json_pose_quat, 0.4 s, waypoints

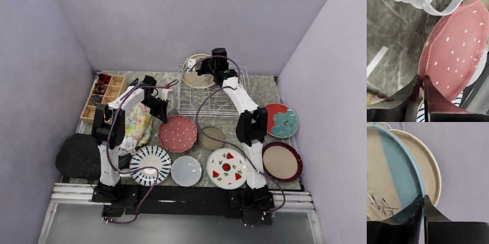R 634 -77 219, 71 55 -44, 56 -6 83, 6. L 364 102 85, -7 -66 -75, -58 -58 57, 9. Camera -126 11 985, 47 0 -88, 3 -100 2
{"right": {"position": [0.634, -0.077, 0.219], "rotation": [0.135, 0.517, 0.672, 0.513], "gripper": 0.006}, "left": {"position": [0.364, 0.102, 0.085], "rotation": [0.346, 0.887, -0.297, 0.077], "gripper": 0.009}}

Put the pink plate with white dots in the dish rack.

{"right": {"position": [0.633, -0.077, 0.216], "rotation": [0.129, 0.519, 0.674, 0.511], "gripper": 0.000}, "left": {"position": [0.350, 0.100, 0.141], "rotation": [0.351, 0.876, -0.317, 0.099], "gripper": 0.000}}
